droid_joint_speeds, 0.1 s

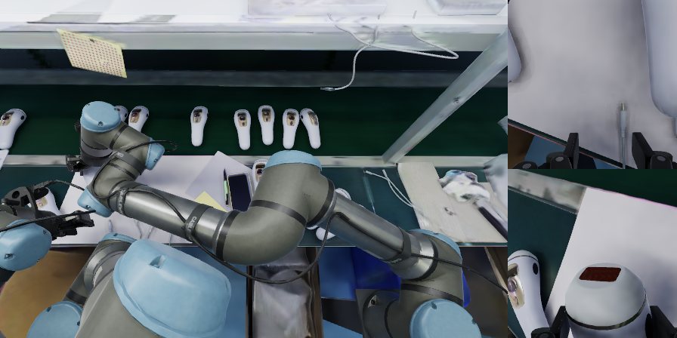R joints -21 -157 -31 -51 103 51, 426 522 100, -1 55 -84, 37 -78 -51, 68. L joints -19 -53 -151 -67 78 45, 245 511 84, 22 -7 -97, 42 -90 16, 50. Camera 77 4 757, 48 -1 -88, 0 -100 1

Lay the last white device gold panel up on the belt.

[-0.06, 0.33, -0.77, 0.92, 0.21, 0.27, 0.67, 0.26, -0.47, 0.46, -0.77, -0.26, 0.44, 0.37]
